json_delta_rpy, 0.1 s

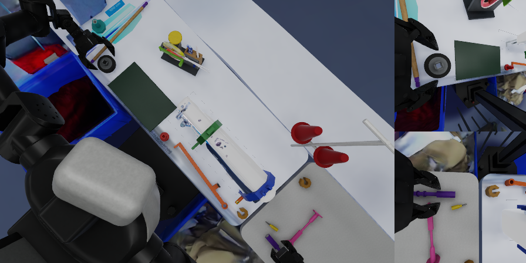R 210 -630 26, 3 19 -98, 100 -7 2, 44. L 239 493 24, -4 -50 -87, -100 10 -1, 92. Camera 263 -78 1104, 5 5 -100, 71 -70 0

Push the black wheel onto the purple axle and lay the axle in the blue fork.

{"right": {"position": {"x": 0.0, "y": 0.5, "z": -3.7}, "grip": 0.44}, "left": {"position": {"x": 0.0, "y": -2.3, "z": -3.8}, "grip": 0.96}}
